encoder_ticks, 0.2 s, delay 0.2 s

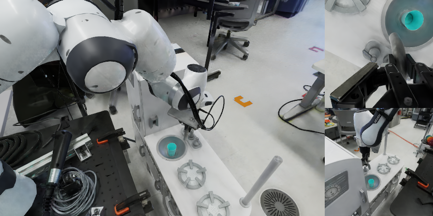R joints 2 65 12 -86 -21 149 -10, 658 160 151, 1 2 -100, -57 82 1, 21. Camera 320 -346 865, 27 67 -70, 93 -37 0
2072,2782,2183,1074,1810,3741,1939,21

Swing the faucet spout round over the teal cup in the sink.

2139,2766,2132,1052,1874,3764,2172,0
